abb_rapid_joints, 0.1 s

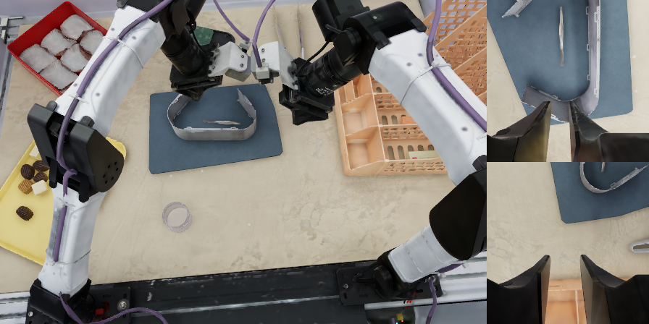R joints 18 96 89 -68 -31 -63, 309 -140 193, 5 56 -83, 100 -8 0, 29. L joints -30 139 143 -86 21 68, 404 43 135, -8 -37 -93, -99 17 2, 19. Camera -24 -19 803, 37 -2 -93, -8 -100 -1
T_ROB_R: MoveAbsJ [17.8,95.8,89.3,-68.0,-30.7,-63.4], vmax, fine, tool0;
T_ROB_R: g_MoveTo 29.2;
T_ROB_L: MoveAbsJ [-29.9,139.1,143.3,-86.1,20.8,68.2], vmax, fine, tool0;
T_ROB_L: g_MoveTo 19.3;

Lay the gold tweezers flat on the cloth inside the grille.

Stop;
